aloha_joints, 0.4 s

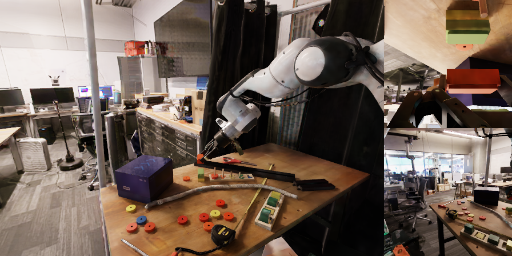R joints -19 34 -2 -97 65 133 -111, 732 -143 113, 51 50 -70, -70 72 0, 64. Camera 132 481 487, 71 -66 -25, -69 -72 -3
[-0.327, 0.594, -0.033, -1.696, 1.130, 2.314, -1.934, 0.78]

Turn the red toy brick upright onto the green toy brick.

[-0.325, 0.629, -0.030, -1.690, 1.145, 2.336, -1.962, 0.29]
